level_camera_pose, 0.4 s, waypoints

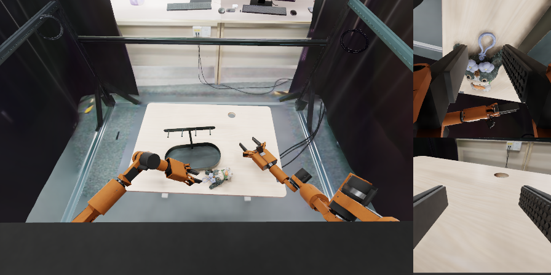R 208 871 592, -45 22 87, 89 0 46, 72. L -47 872 384, 60 79 12, -29 8 95, 36. Base. Camera 933, 0 82 58, 100 1 0
R552718398455522587589500546072 L488718346560579512471508595036 B500500500

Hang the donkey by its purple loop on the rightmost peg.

L492724348560579508474510596036
